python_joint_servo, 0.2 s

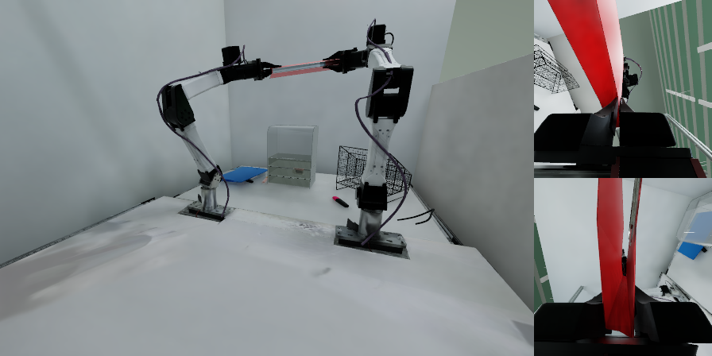R joints 4 86 115 -23 -57 83, 309 -98 588, 43 90 4, 20 -5 -98, 21. L joints -15 64 88 -11 31 -85, 253 95 577, 62 -77 18, -25 2 97, 2. Camera -700 -224 399, 89 34 -29, 36 -93 0
right.servo_j([0.066, 1.509, 2.005, -0.402, -0.995, 1.441])
right.gripper.move(0.021)
left.servo_j([-0.256, 1.124, 1.533, -0.197, 0.549, -1.488])
left.gripper.move(0.002)

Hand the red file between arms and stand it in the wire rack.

right.servo_j([0.071, 1.503, 1.986, -0.382, -0.997, 1.455])
right.gripper.move(0.000)
left.servo_j([-0.256, 1.123, 1.533, -0.195, 0.549, -1.488])
left.gripper.move(0.000)
